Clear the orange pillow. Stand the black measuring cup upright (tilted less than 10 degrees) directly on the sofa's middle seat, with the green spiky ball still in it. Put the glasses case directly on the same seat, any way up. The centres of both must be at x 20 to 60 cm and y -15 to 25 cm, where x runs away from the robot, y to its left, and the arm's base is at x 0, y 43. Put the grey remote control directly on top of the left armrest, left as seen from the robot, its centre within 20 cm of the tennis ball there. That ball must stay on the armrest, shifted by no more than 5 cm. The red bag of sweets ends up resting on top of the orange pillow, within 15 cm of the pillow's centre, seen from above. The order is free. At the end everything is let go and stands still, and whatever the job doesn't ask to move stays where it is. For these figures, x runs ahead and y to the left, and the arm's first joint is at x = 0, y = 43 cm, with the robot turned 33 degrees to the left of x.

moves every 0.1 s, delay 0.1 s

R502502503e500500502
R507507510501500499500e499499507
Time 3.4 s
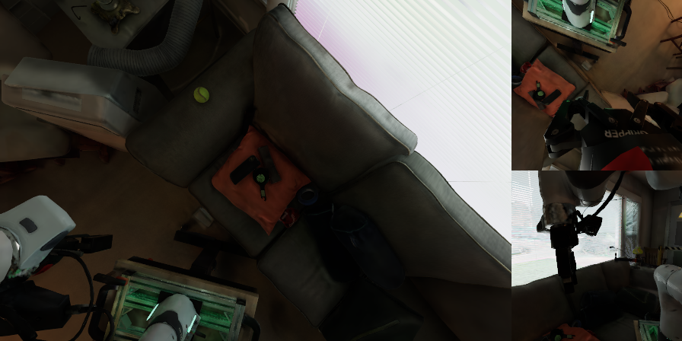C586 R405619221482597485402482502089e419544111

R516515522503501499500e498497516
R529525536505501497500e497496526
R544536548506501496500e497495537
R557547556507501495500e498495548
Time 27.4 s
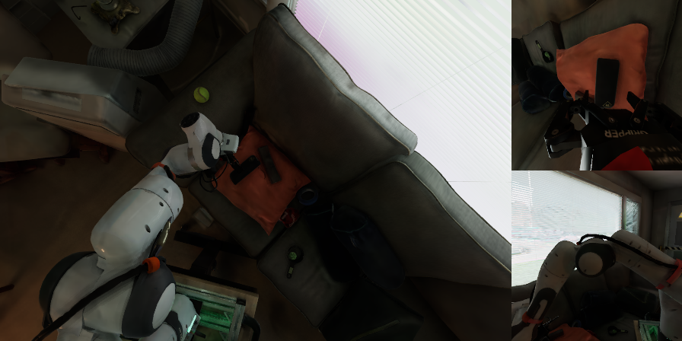C586 R481733271535588467449547572089e435598204

R512534494
R509528497
R508524499
R507521501
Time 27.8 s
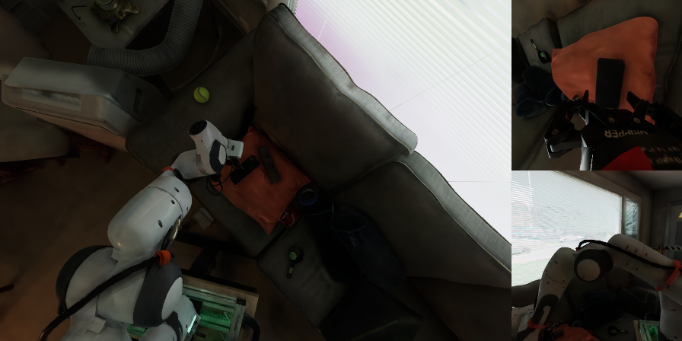C586 R485741268535588467449547572089e437602205

R506519502
R505515504
R505513504
R505512505
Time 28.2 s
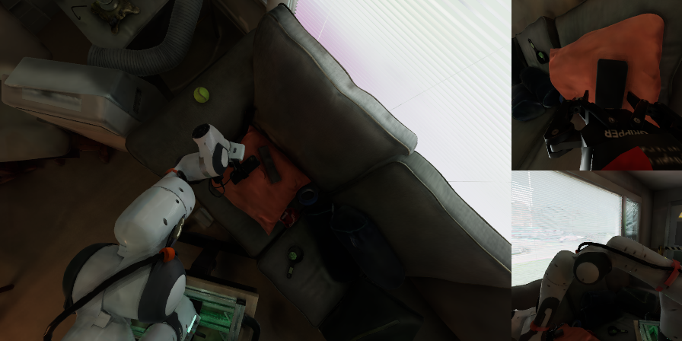C586 R486745266534588467449547572089e438604205

R505513505
R505514505
R506515505
R506515505
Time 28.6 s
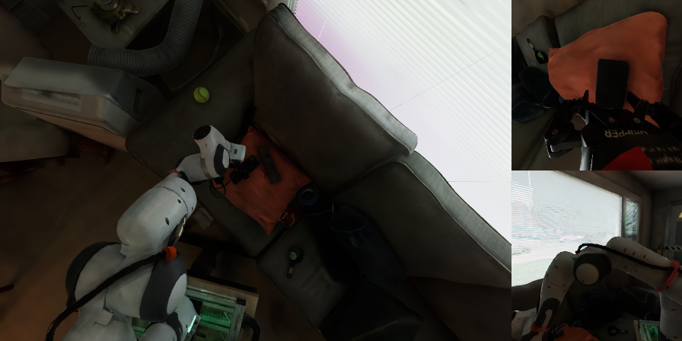C586 R486747265534588467449547572089e438605205

R505513505
R504510506
R503508507
R502507507
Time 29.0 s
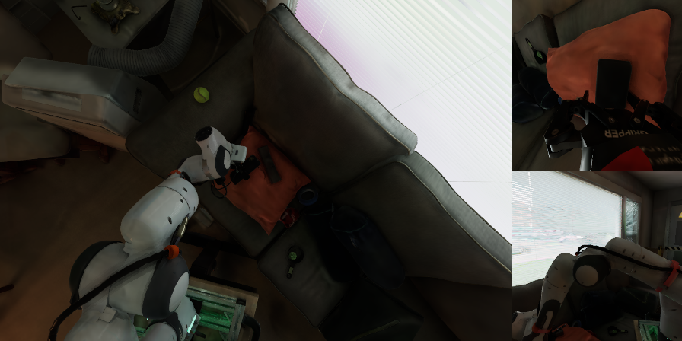C586 R487748265534588467449547572089e438606206

R502507507
R502507505
R501505503
R500503502
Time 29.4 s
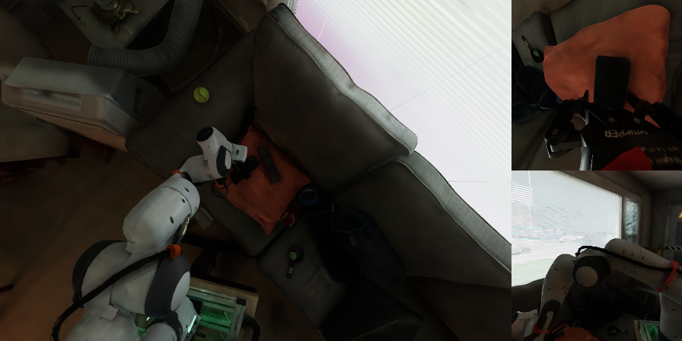C586 R488749266534588469449546573089e439607206

R498501501
R497500501
R498499500
hold
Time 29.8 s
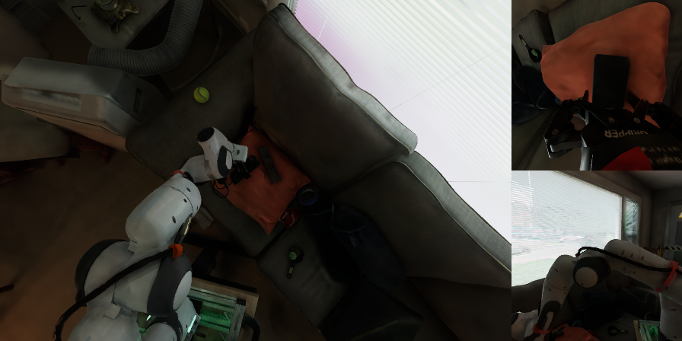C586 R488750267534589469448545573089e439608206

hold
hold
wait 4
R499499499500500500460
R499499499500500500460
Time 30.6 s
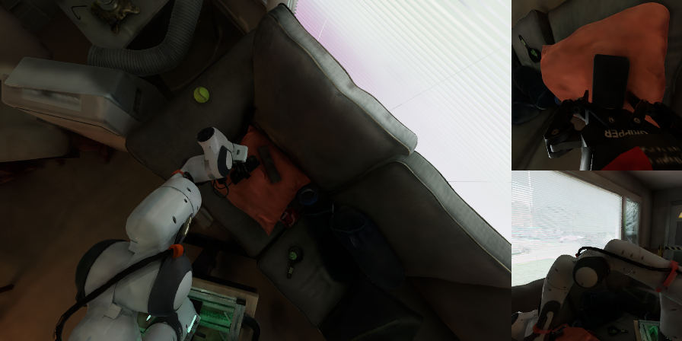C586 R488750267534589469448545573088e440608206

R499499499500500500460
R500499499500500500460
R500499499500500500460
R500499499500500500460
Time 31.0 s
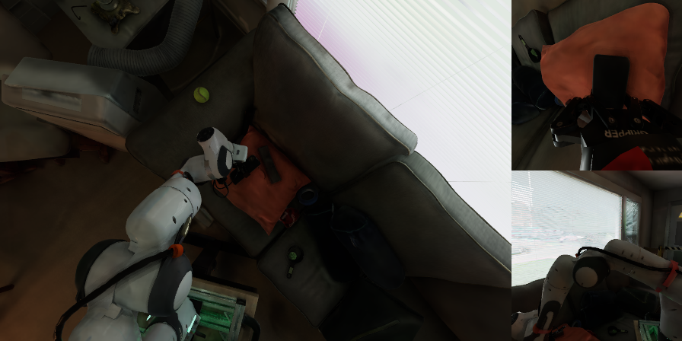C586 R488750267534589469448545573065e440608206

R500499499500500500460
R500499499500500500460
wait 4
R500483499
R500468499
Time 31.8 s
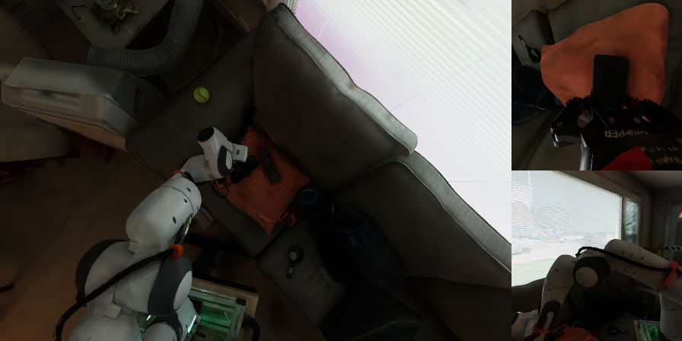C586 R488750267534589469448545573065e440607205

R505449491
R509436482
R516447467500499502490
R521464456500499503490
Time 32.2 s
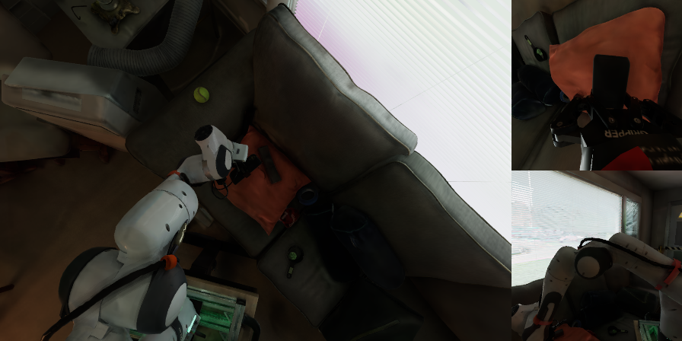C586 R489739266534589471449544574065e440599203

R523482450501497505490
R518493460501497504490
R518498462501497504490
R518498464502496504490
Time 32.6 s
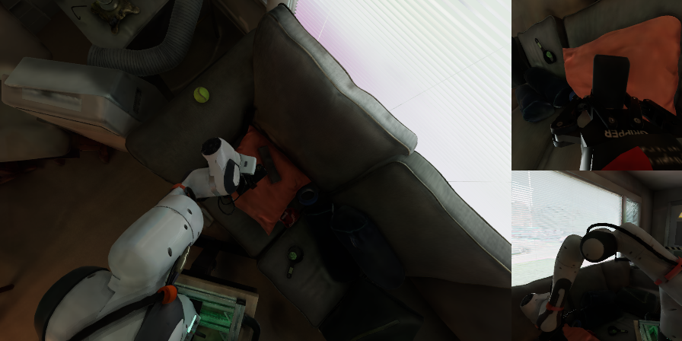C586 R496733253532590471448542575065e443587197

R521497463503496505490
R518496471503496504490
R521495469503496504490
R523494468503496504490
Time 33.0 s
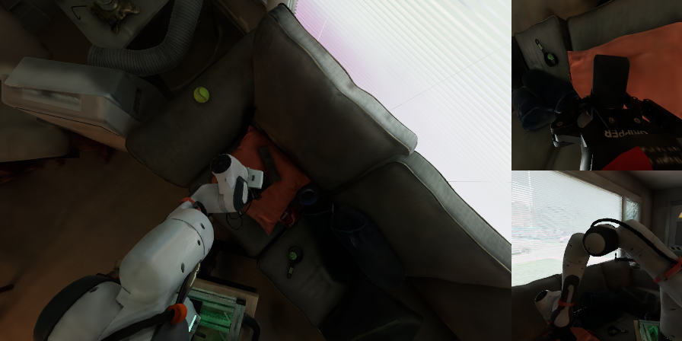C586 R500735242528592474446538575065e447583194

R525495465503496505490
R522494472503496504490
R523495471503496504490
R525495469503496503490
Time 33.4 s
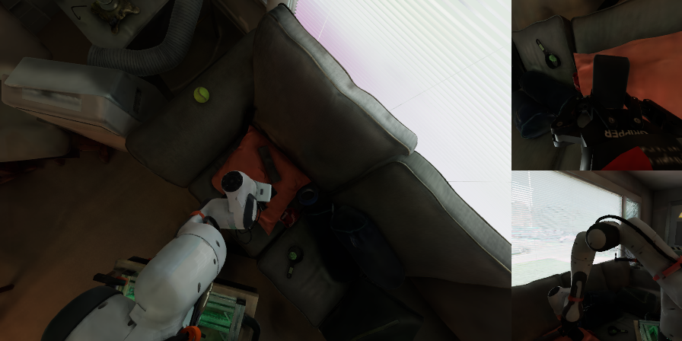C586 R505735233525594477443534575065e452580190

R527495466504496504490
R523495473503497503490
R525495471503497503490
R526495470503496503490
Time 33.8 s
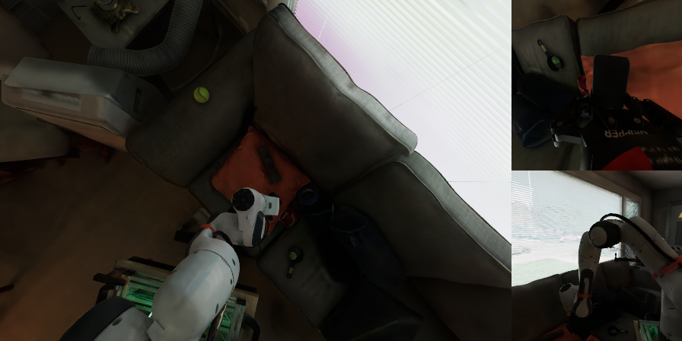C586 R511736221521596480441529575065e458578185

R529495466504496503490
R526495473503496502490
R527495471503496503490
R528496470503496503490
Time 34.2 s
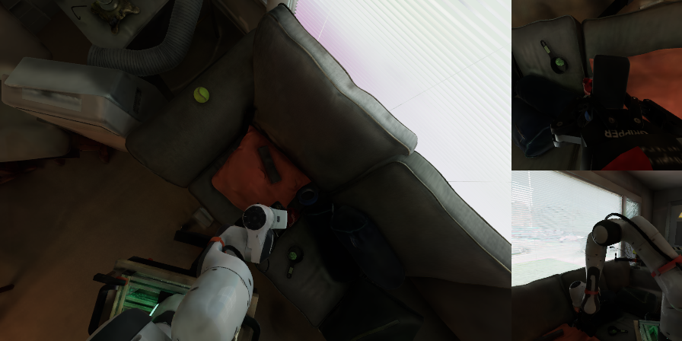C586 R516736211518597484439524575065e463576180

R530497466504496503490
R525497474503497503490
R526498472503497503490
R527499472504496503490
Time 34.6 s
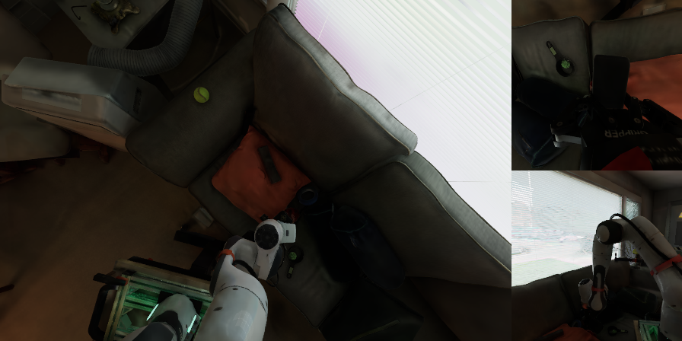C586 R522737200515598487437520575065e470576173

R530500468504496503490
R526499474503496502490
R528501471503496503490
R528504471504496503490
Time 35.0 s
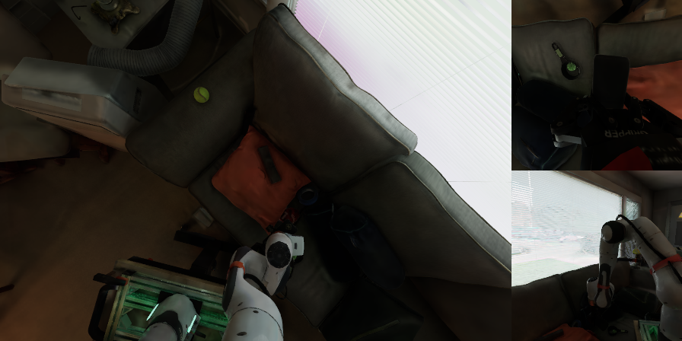C586 R527738190511599490435515574065e476576165

R531506467504496503490
R528506473503497502490
R529509471503497502490
R529513471504497503490
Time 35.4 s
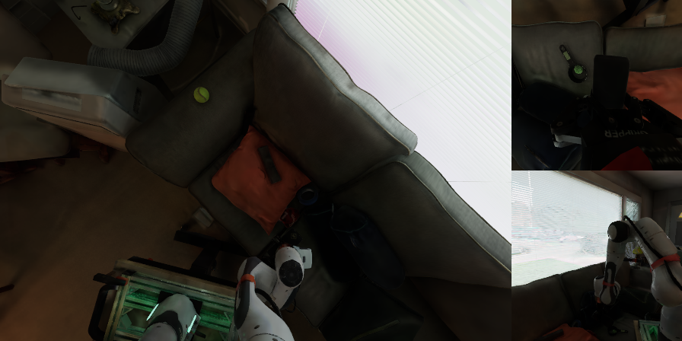C586 R532738180508599493433510574065e482576155

R532516469504496503490
R531515474504497502490
R533517472503497503490
R534519471503497503490
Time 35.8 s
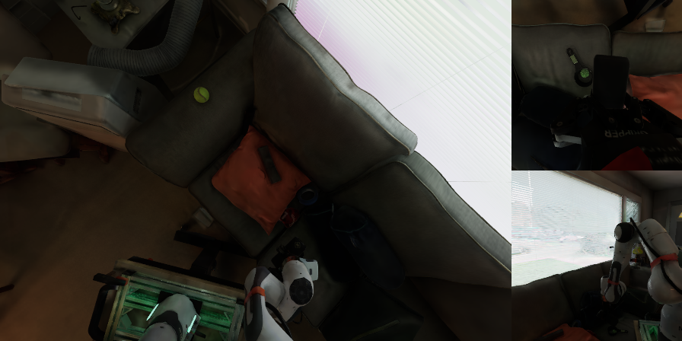C586 R536740170504600497432505573065e488578145

R536521467503497504490
R532519472502497503490
R532520470502498503490
R532522469502497504490
